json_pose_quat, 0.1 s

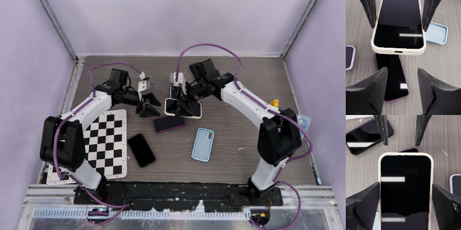R 313 -1 181, -1 83 -56, 100 0 -2, 75. L 307 75 171, -1 -94 -33, -100 -1 7, 45. Camera -175 -8 956, 50 3 -87, 1 -100 -2
{"right": {"position": [0.313, -0.001, 0.181], "rotation": [0.339, -0.628, -0.619, -0.327], "gripper": 0.075}, "left": {"position": [0.307, 0.075, 0.171], "rotation": [0.428, 0.595, -0.557, 0.390], "gripper": 0.045}}

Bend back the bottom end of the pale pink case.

{"right": {"position": [0.313, -0.001, 0.180], "rotation": [0.339, -0.629, -0.618, -0.327], "gripper": 0.035}, "left": {"position": [0.314, 0.072, 0.187], "rotation": [0.419, 0.573, -0.567, 0.416]}}
